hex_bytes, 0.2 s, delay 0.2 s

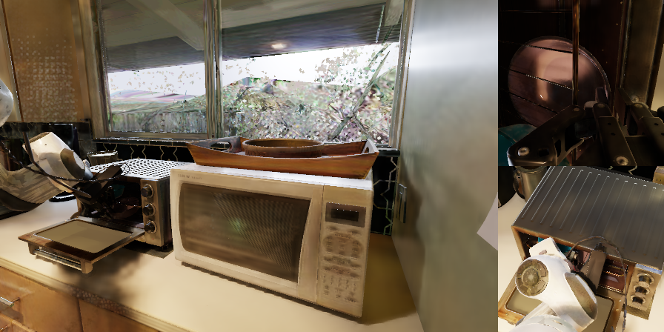R -502 333 828, 21 83 51, -31 55 -77, 16. Camera 439, 0 19 98, 100 0 0

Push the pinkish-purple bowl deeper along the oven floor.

7D783178587F8EE669D3C
